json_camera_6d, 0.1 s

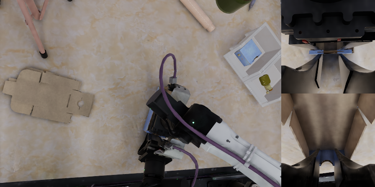R 51 113 710, -22 5 97, 93 32 19, 27. L 41 141 705, 14 -78 61, 92 34 22, 33. Camera 703, 24 -6 -97
{"right": {"position": [0.051, 0.113, 0.710], "rotation": [0.304, -0.945, 0.122, 0.926, 0.323, 0.195], "gripper": 0.027}, "left": {"position": [0.041, 0.141, 0.705], "rotation": [0.375, -0.527, -0.763, 0.916, 0.336, 0.218], "gripper": 0.033}}

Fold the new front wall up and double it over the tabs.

{"right": {"position": [0.055, 0.107, 0.704], "rotation": [0.296, -0.945, 0.136, 0.928, 0.319, 0.195], "gripper": 0.026}, "left": {"position": [0.041, 0.141, 0.705], "rotation": [0.375, -0.526, -0.763, 0.916, 0.335, 0.219], "gripper": 0.033}}
